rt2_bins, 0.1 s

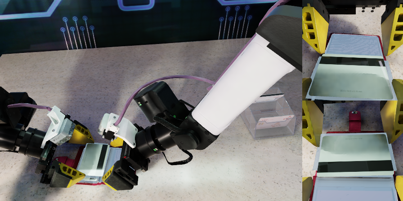R 218 79 23, 8 81 -58, 99 -12 -3, 95. L 227 140 29, -8 -88 -47, -100 9 1, 92. Camera -125 -4 495, 75 -3 -66, -7 -100 -4

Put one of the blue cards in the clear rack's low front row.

0 128 128 128 128 128 128 0 128 128 128 128 128 128 19
